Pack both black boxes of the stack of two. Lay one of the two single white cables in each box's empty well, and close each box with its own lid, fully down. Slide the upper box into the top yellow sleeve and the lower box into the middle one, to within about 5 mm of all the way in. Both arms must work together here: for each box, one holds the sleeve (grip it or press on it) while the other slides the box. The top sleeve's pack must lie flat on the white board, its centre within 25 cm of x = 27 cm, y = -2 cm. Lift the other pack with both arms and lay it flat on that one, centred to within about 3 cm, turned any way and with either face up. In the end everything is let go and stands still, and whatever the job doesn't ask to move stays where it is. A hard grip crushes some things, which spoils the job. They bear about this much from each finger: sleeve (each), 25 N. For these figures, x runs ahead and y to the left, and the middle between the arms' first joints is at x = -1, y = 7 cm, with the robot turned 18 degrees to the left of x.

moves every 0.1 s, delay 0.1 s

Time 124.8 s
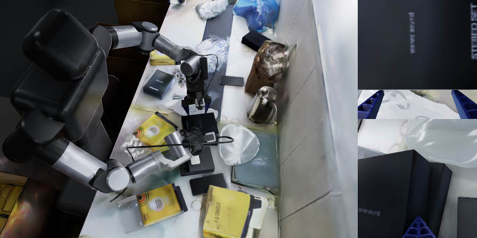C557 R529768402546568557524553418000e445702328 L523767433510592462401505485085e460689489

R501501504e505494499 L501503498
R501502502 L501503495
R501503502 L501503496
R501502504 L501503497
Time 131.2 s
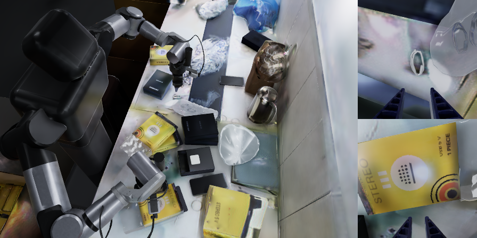C557 R472758329499600500401499484017e424687285 L495773481500600500505500400034e442681506

hold
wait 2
L501514501
L502524501500499500500
L500527499
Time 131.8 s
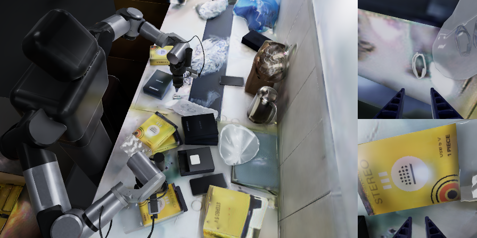C557 R472758329499600500401499484017e423687285 L495776482500600500505500400034e442683505

L501521499499499500500
L500512499
L500510500
L501511499
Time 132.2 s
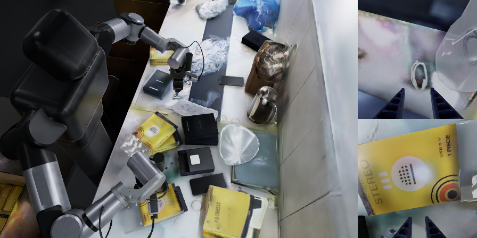C557 R472758329499600500401499484017e423687285 L496783482500600500506500400034e442688503

L500511498
L500508498
L500507499
L500506499
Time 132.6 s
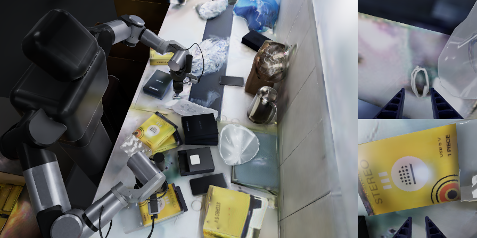C557 R472758329499600500401499484017e423687285 L495787482500600500507500400034e443689502

L500506499
L500506498
L500507498
L500505498
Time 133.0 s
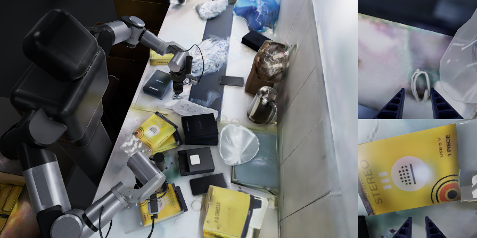C557 R472758329499600500401499484017e423687285 L495789482500600500507500400034e443690501

L500503498
L500502498
L500501498
L500501499
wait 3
L500500499500499500495
L500500499500499500495
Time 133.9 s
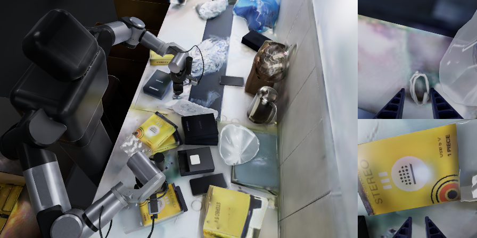C557 R472758329499600500401499484017e423687285 L495789482500600499507499400032e443691501

L500500500500500500490
L500500500500500500490
L500500500500500500490
L500500500500500500490
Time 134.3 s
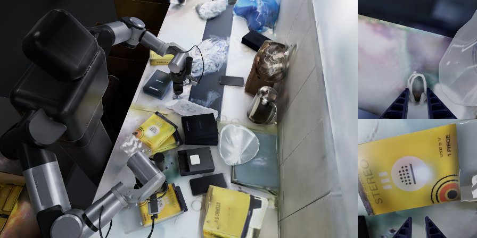C557 R472758329499600500401499484017e423687285 L495789482500600499507499400024e443691501

L500500500500500500495
L500500500500500500495
L500500500500500500495
L500500500500500500505
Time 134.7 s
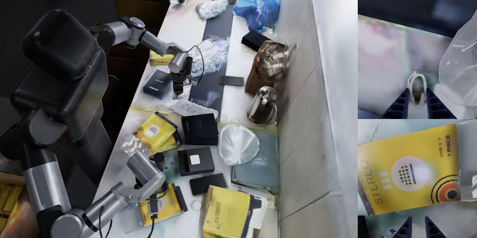C557 R472758329499600500401500484017e423687285 L495789482500600499507499400023e443690501

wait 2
L500488500
L500476500
L502470501
L501471501
L501472491499504498500
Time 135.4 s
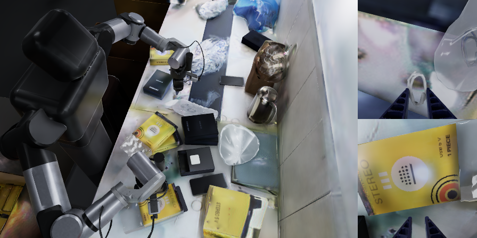C557 R472758329499600500401500484017e423687285 L496779481500600499507499400023e443686504

L502473481498507497500
L502479471497510496500
L503483468497512495500
L503486469496512496500
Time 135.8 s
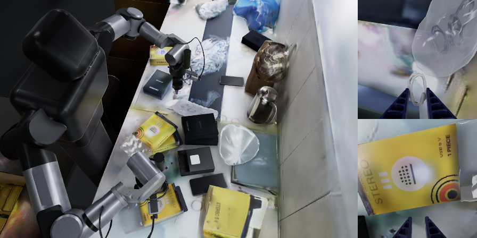C557 R472758329499600500401500484017e423687285 L496771471504600495493496400023e443682506

L504486470496512496500
L504485468496512495500
L503486469497511495500
L503487468497511495500e504507495
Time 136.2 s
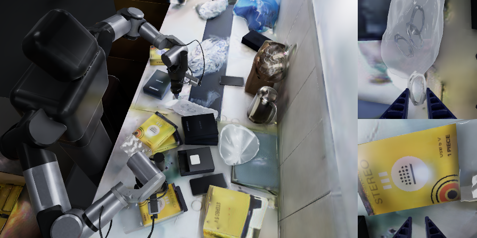C557 R472758329499600500401500484017e423687285 L498765459510599489477492403023e444682505

L502487466496512496500e505509493
L503487468496512496500
L505487469496512495500
L503489466496512495500
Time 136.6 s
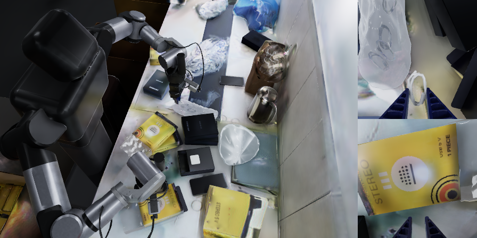C557 R472758329499600500401500484017e423687285 L499760446513598482460489409023e447685502

L502491469497511496500
L502493469497512496500
L503494467496513495500
L502495470496511496500
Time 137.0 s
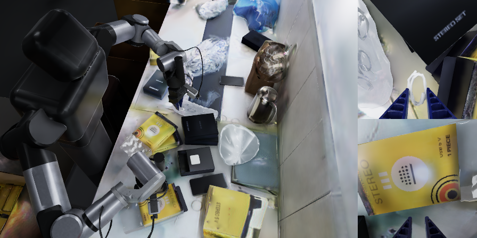C557 R472758329499600500401500484017e423687285 L500757432515595475444487418023e450688498

L503496469497511495500
L503498465497512495500
L501498469496511496500
L503500471496511496500
